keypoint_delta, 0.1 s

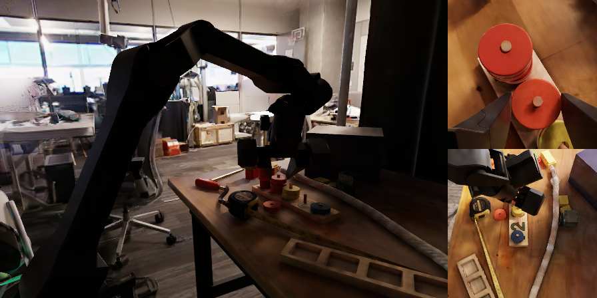R 118 196 617, -1 85 52, 100 1 0, 33. Camera 249, 0 21 98, 100 2 0

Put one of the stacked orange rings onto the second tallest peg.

R500501500505500500496500500
